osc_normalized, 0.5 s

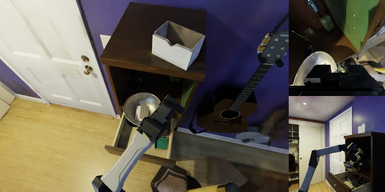R 455 -156 281, 73 -6 -68, -39 -86 -34, 9. Camera 106 -167 981, 54 12 -83, 22 -98 0

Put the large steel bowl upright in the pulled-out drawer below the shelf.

[-0.201, -0.008, -0.154, 0.043, 0.007, 0.286, 1.00]
